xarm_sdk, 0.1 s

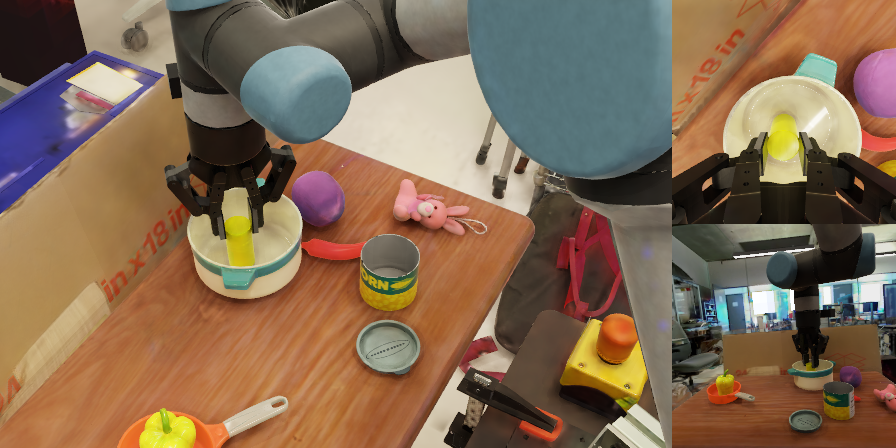R 649 -110 71, 0 0 -100, -67 -74 0, 27. Camera 205 379 730, 38 -59 -72, -84 -54 0
arm.set_servo_cartesian([649.1, -110.1, 71.0, -179.9, 0.0, -41.9])
arm.set_gripper_position(272)

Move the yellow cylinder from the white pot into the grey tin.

arm.set_servo_cartesian([648.9, -110.3, 93.9, -179.9, 0.0, -41.9])
arm.set_gripper_position(4)
